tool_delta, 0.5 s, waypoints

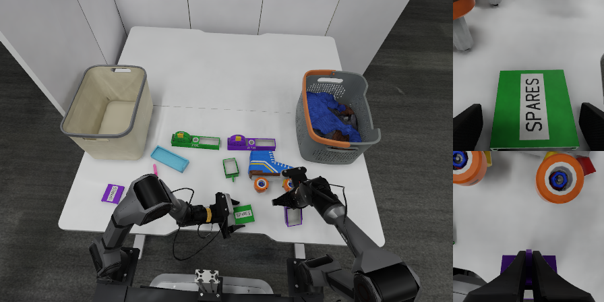R 245 842 300, 0 98 21, 98 -4 17, 5. L 69 957 287, 83 52 18, 20 2 -98, 82. Camera 973, 2 86 51, 100 -2 0

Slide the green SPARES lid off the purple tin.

R520466492493512443495 L518498446504495500501
